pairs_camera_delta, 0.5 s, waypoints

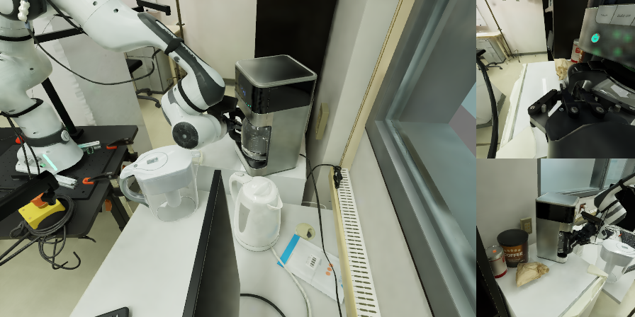R -23 -138 915, 32 -24 92, 93 24 -26, 19. Camera 645, 0 -75 -66

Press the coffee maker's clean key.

position x=-1 y=+0 z=+1 rotation rx=+0.0 ry=+0.1 rz=-0.2 grip=+16
